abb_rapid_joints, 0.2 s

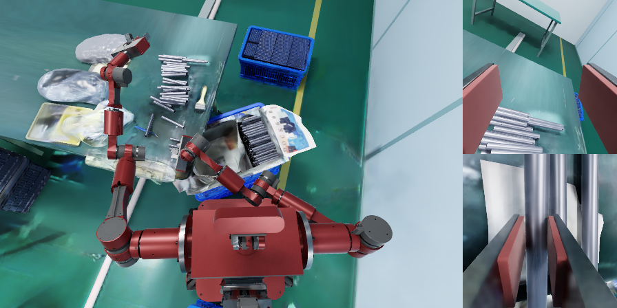R joints 162 -143 -100 -31 -13 82 -28, 424 279 45, 40 27 -87, 91 -24 34, 14. L joints -151 -79 106 -64 -32 47 -19, 894 426 309, 92 -30 -25, -16 -88 44, 51. Camera 1 35 1124, 35 0 -94, -3 -100 -1
T_ROB_R: MoveAbsJ [162.1,-142.6,-99.8,-30.7,-13.2,81.7,-28.4], vmax, fine, tool0;
T_ROB_R: g_MoveTo 14.4;
T_ROB_L: MoveAbsJ [-151.1,-78.8,106.0,-64.1,-32.4,47.0,-19.0], vmax, fine, tool0;
T_ROB_L: g_MoveTo 50.5;

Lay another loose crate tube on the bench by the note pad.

T_ROB_R: MoveAbsJ [162.8,-143.1,-97.5,-29.0,-15.0,80.9,-28.7], vmax, fine, tool0;
T_ROB_R: g_MoveTo 7.5;
